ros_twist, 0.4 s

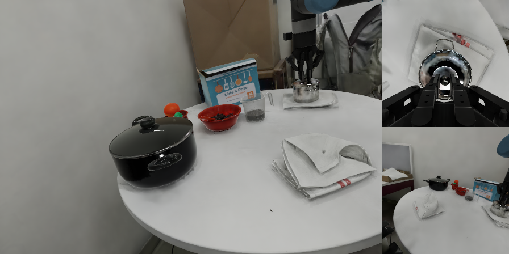R 666 -398 109, 0 0 -100, -66 -75 0, 16. Camera 225 455 365, 76 -52 -38, -62 -75 -22

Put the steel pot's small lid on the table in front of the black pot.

twist: {linear: {x: -0.001, y: 0.002, z: 0.070}, angular: {x: 0.00, y: 0.00, z: 0.00}}
gripper: {position: 0.000}
